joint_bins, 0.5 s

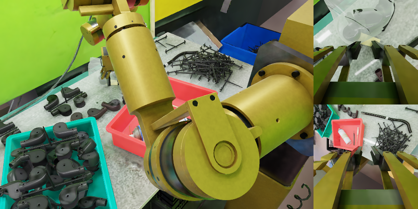R joints 18 58 38 -89 109 114 65, 314 -185 327, 4 39 -92, 36 -87 -35, 24. L joints -36 98 94 -75 -23 -28 -146, 615 105 19, 37 -21 -91, -58 -81 -5, 30. Camera -78 635 670, 48 -56 -67, -76 -65 1

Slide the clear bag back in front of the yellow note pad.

128 128 128 128 128 128 128 70 133 133 132 143 126 118 123 84
